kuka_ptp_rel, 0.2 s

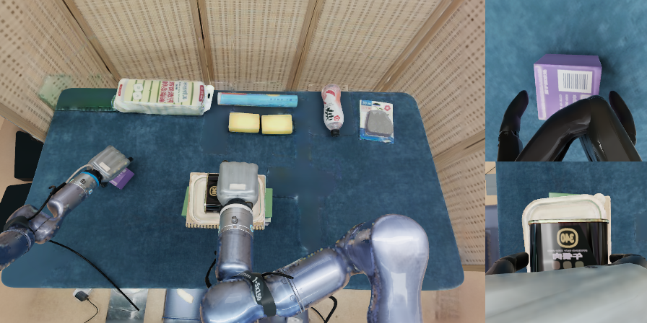R joints 95 -91 58 -109 35 110 281, 383 22 263, -2 37 -93, 100 -2 -3, 92, tips -12 79 135, -18 156 142, -26 78 90, -36 77 70, -51 84 60. L joints -51 -80 6 -51 86 32 -7, 495 400 40, -12 8 -99, 85 -51 -14, 90, tips 27 72 133, 40 149 140, 37 73 85, 46 78 65, 62 74 56. Camera 230 -13 859, 36 0 -93, 3 -100 1

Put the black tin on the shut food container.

R: PTP_REL {A1 0.00, A2 -0.17, A3 -0.35, A4 0.14, A5 -0.15, A6 -0.15, A7 0.26}
R: GRIP(46.3)
L: PTP_REL {A1 0.18, A2 -1.39, A3 0.26, A4 1.76, A5 0.38, A6 0.21, A7 -0.66}
L: GRIP(96.0)
